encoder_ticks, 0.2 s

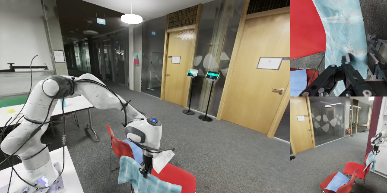R joints -23 29 -24 -107 18 129 -154, 447 -437 884, -2 6 -100, -99 -14 1, 35. Camera 97 -784 1495, 64 71 -30, 75 -66 3
1782,2378,1780,836,2251,3516,299,35

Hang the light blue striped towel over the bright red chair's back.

1778,2418,1798,828,2261,3577,300,0
